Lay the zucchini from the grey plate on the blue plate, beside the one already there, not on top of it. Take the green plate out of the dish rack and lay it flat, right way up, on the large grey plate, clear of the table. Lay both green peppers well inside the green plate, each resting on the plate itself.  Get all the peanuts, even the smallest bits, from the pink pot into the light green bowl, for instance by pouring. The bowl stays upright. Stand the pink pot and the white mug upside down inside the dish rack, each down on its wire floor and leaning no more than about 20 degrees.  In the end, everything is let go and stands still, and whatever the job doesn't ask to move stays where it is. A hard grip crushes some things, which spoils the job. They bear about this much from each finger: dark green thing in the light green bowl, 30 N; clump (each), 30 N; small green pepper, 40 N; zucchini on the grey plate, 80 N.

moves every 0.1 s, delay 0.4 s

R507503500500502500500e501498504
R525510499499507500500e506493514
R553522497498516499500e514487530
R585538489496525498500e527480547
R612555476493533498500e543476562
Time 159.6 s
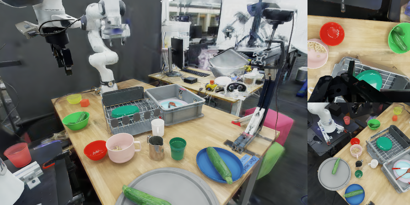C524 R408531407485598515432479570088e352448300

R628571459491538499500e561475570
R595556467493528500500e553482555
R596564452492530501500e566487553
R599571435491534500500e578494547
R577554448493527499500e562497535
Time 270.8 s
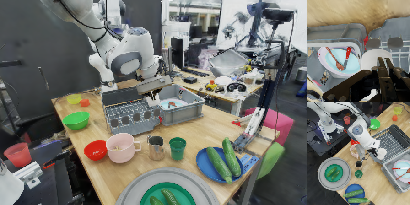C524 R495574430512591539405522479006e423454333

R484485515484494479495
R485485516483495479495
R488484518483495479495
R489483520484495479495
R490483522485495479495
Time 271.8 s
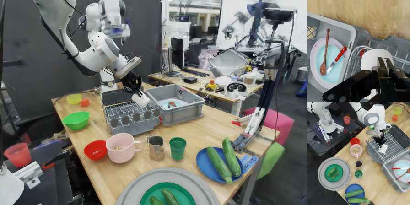C524 R479574443553585505435544438006e407452354

R486493529486493480495
R485493529486493480495
R484493528486493480495
R482495526485493479495
R481496525485492479495
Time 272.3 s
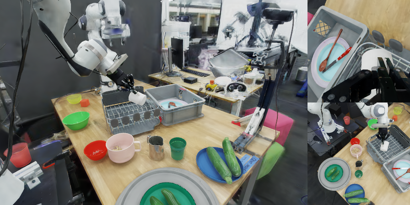C524 R473572450571571497454543422006e404454361

R479497523484492479495
R478497522484491480495
R477497520483491480495
R477497518483491480495
R477498515484492480495
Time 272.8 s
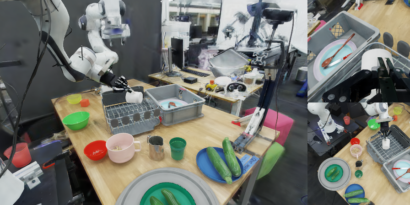C524 R465573458586550495475534410006e401460372

R480498513486493482495
R483497511488495484495
R487495509490496486495
R490493508492497488495
R492492507494498490495
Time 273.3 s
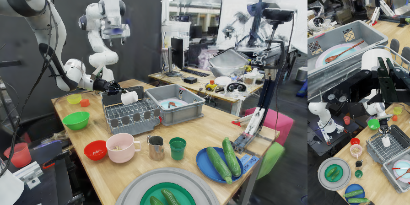C524 R454575463597526500496516401006e396468383

R493492506495498491495
R493491506495498491495
R492492506495498491495
R493492505496499492495
R495491504498500494495
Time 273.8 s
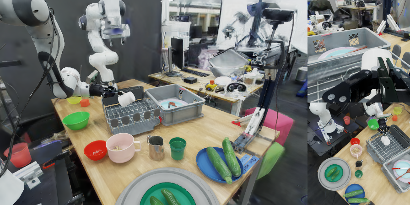C524 R449577464599515504503505400006e393473388

R498490504499501495495
R500488504500501496495
R501488504500501496495
R501488504501501496495
R500491504501501497495
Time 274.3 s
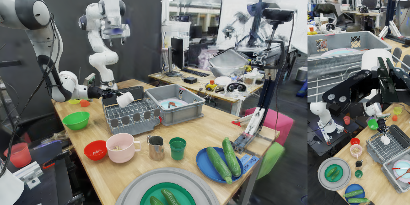C524 R446578465599510506506500400006e391475390

R499494502
R499498500
hold
R501502498
R501502498
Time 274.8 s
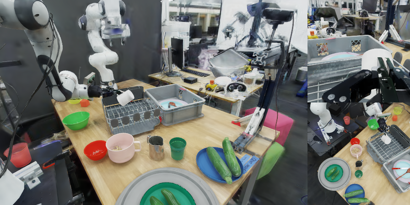C524 R447576466600507506506500400006e390475390

R500501498
R500501498
R499501498
R499516498
R499530498
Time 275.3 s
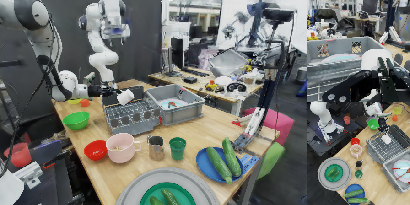C524 R447575466600506506506500400006e390476391

R499531499
R498532500501500501495
R496529502502500502495
R488522502502500509495
R480517502502500515495
R476513502502500521495
R475513501502499526494
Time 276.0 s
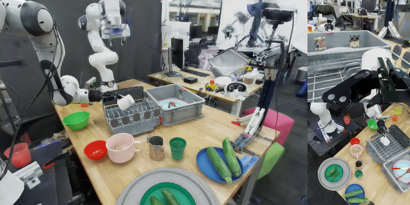C524 R446585465600508505505497400006e390480393

R479512499501499528494
R482511496500498529494
R483511494500498529494
R482512493499498528494
R481512492499498528494
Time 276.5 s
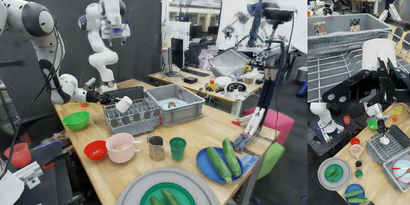C524 R439591467596527503503499400006e392479392

R480513492499497528494
R480513492500497528494
R481513492500497527494
R484509492500498520494
R484508492500498518494
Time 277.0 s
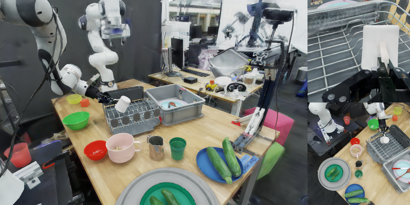C524 R436595467583555502503499400006e398472385

R483509492500498518494
R483509492500497517494
R483508493500497518494
R484508493501497518494
R484506493501498517494
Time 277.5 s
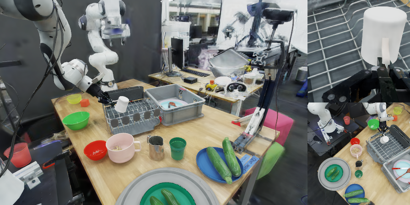C524 R433599467568573501503499400006e403469381

R486504493501498513494
R488501493501498509494
R489500493501498506494
R489500493501498504495
R489500493501498504495
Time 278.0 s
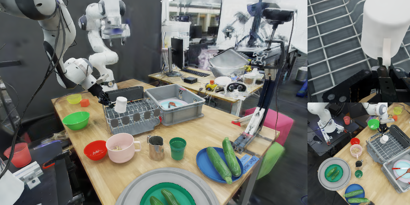C524 R431602467554584501503499400006e407468378

R489500493501498504495
R491499494501498503495
R495497495
R498497497
R502497498
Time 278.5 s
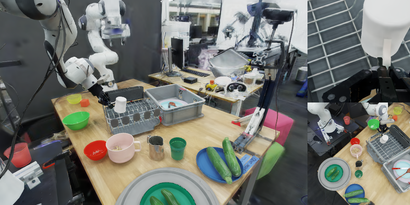C524 R429603466552586501504499400006e408468377

R504497500
R504498501
R503498502
R502499502
R502499502
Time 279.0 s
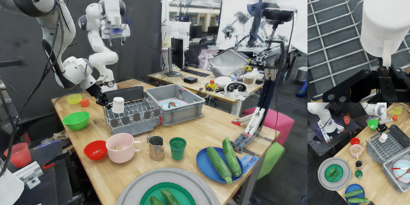C524 R427602464550587503505500400006e408467376

R502500502
R502500502
R502500502
R502500502
R502500502
R502500501
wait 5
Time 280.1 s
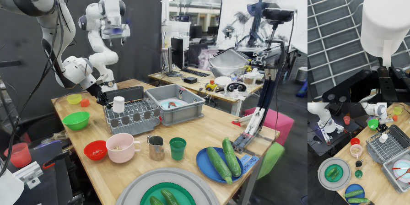C524 R428602465550587503505500400006e408466375

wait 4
R509492493500498500495
R520483484
R530484475500496499495
R536488467501495500495
R534494463502495500495
R532500461502494501495
R529503462502494501495
R526503465501494501495
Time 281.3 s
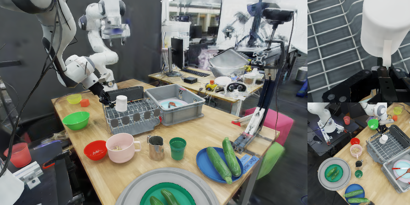C524 R436599461552586502507498400006e409464373

R516501474501496501495
R506507483502497502495
R498512491502497502495
R494516494502498502495
R493519495503499503495
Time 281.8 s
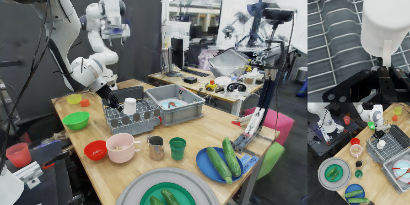C524 R450601450553585504512498401006e412461367

R493519497503500503495
R493518498504500503495
R494517500504501503495
R494515501504501503495
R494515502504501503495
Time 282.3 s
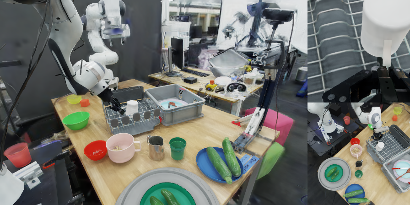C524 R451604447553584505515496401006e414462367

R495513503504501503495
R495511504504501503495
R495508504504501503495
R494506505504501502495
R494505505504501502495
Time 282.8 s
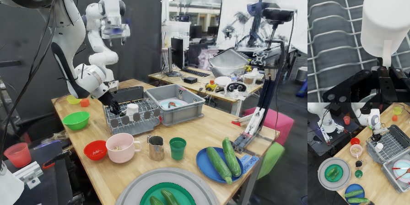C524 R451608446553585505515496401006e415464368

R494505504504500502495
R495505503504501502495
R496505502503501502495
R497504501
R498502501
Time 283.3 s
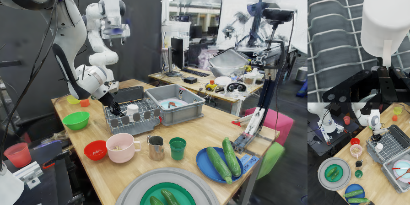C524 R451609447553585506515497401006e416465369

hold
hold
hold
hold
hold
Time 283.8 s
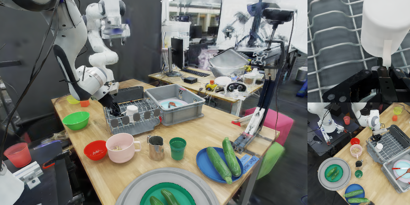C524 R450610447552585507514500401006e416465369

R500500500500499500517
R500500500500500500517
R500500499500500500516
R500500499500500500506
hold
hold
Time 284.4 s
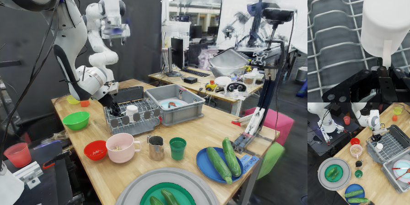C524 R450610447551585508514500401016e416465369

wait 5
R493488498
R486476497
R484462496
R484451494
R489446485499506501500
R493445476500511503500
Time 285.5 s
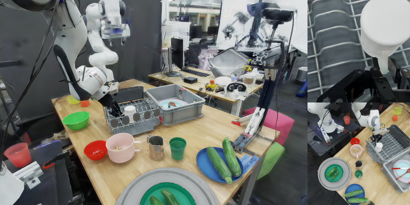C524 R449610448551585509515501401023e415464368

R497453466501517504500
R498462460502521505500
R498472457502522506500
R496478458503524507500
R495482459504525507500
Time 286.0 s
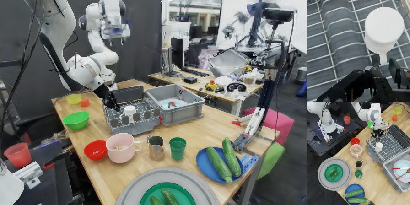C524 R445594448550586507504506400023e408456362

R494485461505526507500
R494488461505526507500
R494491461505526507500
R494493462505526506500
R493495462505526506500
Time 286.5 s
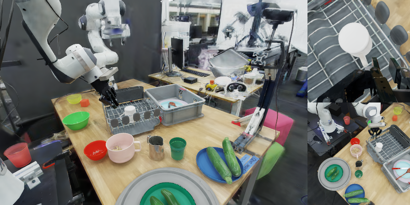C524 R446587437543590498474511404023e401449354

R493496463505526506500
R493496463505526507500
R494496463505526507500
R494496463505526507500
R494496463506526506500
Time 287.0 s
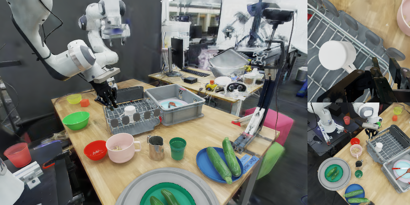C524 R445586426534594493444514418023e397446349

R494496463506526506500
R495497462505526506500
R495498462505527506500
R495500463505527506500
R494501463505526506500
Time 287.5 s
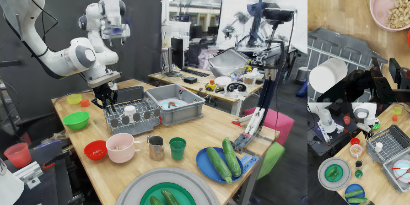C524 R444586418524597491422514439023e394444345

R494503464505526506500
R494504464506526506500
R494504466505525506500
R494504468505522505500
R494503472504519504500
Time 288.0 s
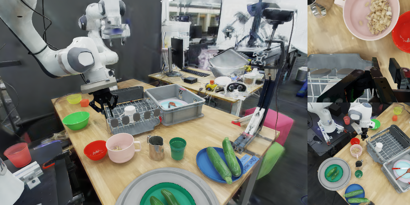C524 R444587406512599492404510473023e389443341

R494501479502512503500
R494501482501510503500
R495501484501510502500
R495502484502510503500
R495502483502510503500
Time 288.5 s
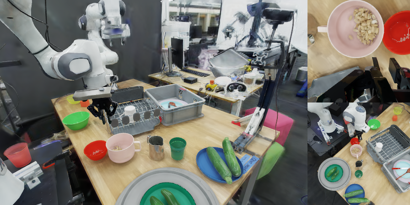C524 R443589398505600497400505499023e388442338

R495502482502510503500
R495502483501508503500
R495501486501505502500
R495500489500503501500
R495499491
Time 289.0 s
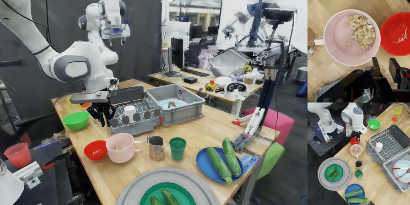C524 R443590396502600499400502509023e387442338

R495498491
R495498492
R495498492
R496498493
R496498495
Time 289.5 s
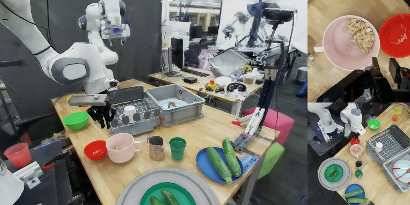C524 R443591394501600500401501514023e387442337

R497499497
R498499498
hold
hold
hold
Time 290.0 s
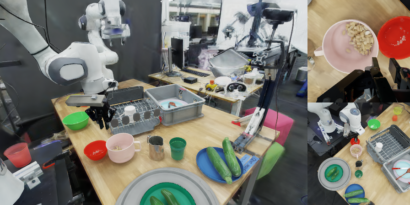C524 R442590392501600500401501516023e385441336

hold
hold
R501500502
R502515502500500501507
R502529503500500501507
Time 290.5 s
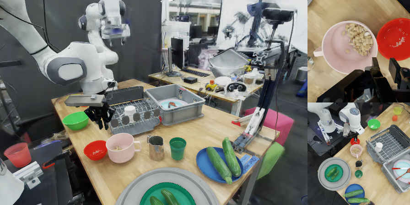C524 R442590391501600500401501515023e385441336

R503541503500500500506
R503540505
R502540507
R502536508502502501500
R503532509502502500500
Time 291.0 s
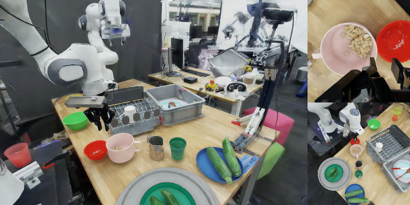C524 R442594390501600498401501514030e388442338

R503528509502502500500
R501525510502502500500
R499522510
R499520510
R498519509
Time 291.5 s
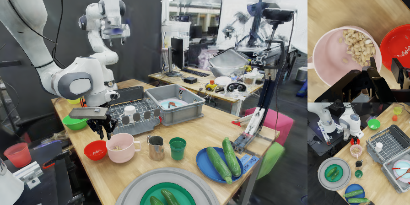C524 R442604389500600498401500514030e401445342

R498518509
R498517509
R498514509
R498512508
R498510508
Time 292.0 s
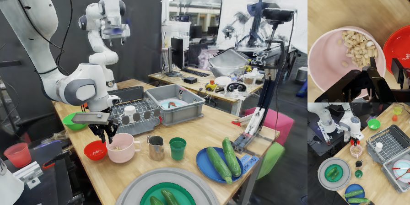C524 R443609390499600498401500514030e406448344

R498508507
R498508507
R498508507
R498507506
R498505504
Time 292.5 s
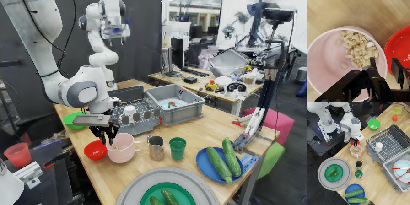C524 R443611390499600498401500515030e409449346

R500503503
hold
hold
hold
hold
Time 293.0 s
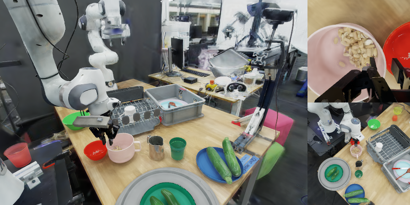C524 R442613392500600499401500515030e410451348

hold
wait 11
R499499499500500500470
R499499499500500500470
R499499499500500500473
R498499499500500500484
